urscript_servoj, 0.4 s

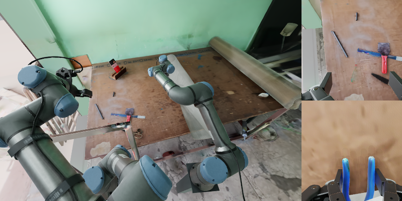R joints -72 -154 -36 -86 82 -63, 858 -210 23, -3 -17 -99, 99 -17 0, 52. L joints -44 -54 -111 -84 70 39, 377 369 411, 48 -1 -88, 2 -100 2, 88. Camera -110 4 923, 64 -2 -77, -7 -100 -3
servoj([-1.2564, -2.6811, -0.6228, -1.4978, 1.4243, -1.0974]) # right
rq_move(103) # right
servoj([-0.7741, -0.9440, -1.9432, -1.4616, 1.2163, 0.6887]) # left
rq_move(0) # left

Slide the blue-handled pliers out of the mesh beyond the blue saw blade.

servoj([-1.2553, -2.6793, -0.6186, -1.5015, 1.4245, -1.0973]) # right
rq_move(220) # right
